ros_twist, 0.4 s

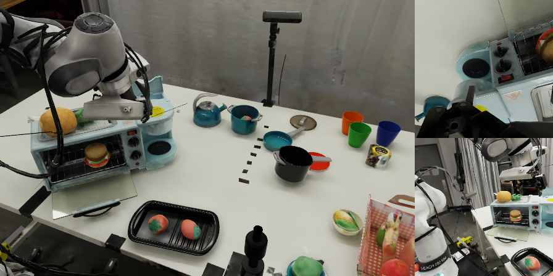R 485 -85 273, 37 10 -92, -22 98 2, 88. Camera -211 -453 783, 78 16 -60, 20 -98 0

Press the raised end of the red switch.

twist: {linear: {x: -0.001, y: 0.000, z: 0.001}, angular: {x: -0.01, y: -0.01, z: 0.00}}
gripper: {position: 0.088}
